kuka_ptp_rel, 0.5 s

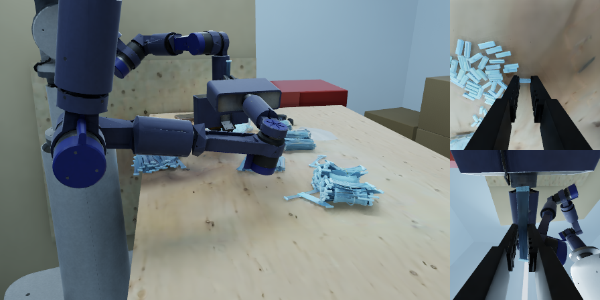R joints -101 97 91 -90 94 88 79, 370 -26 210, 9 98 18, -100 9 0, 9. L joints 50 99 -18 -72 -35 93 18, 376 41 13, 1 -1 -100, -100 -2 -1, 12. Camera -4 -915 365, 36 87 -33, 93 -38 0

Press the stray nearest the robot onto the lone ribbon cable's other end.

R: GRIP(3.5)
L: PTP_REL {A1 -0.27, A2 -0.13, A3 -0.77, A4 -1.62, A5 -0.32, A6 1.17, A7 -0.18}
L: GRIP(7.6)
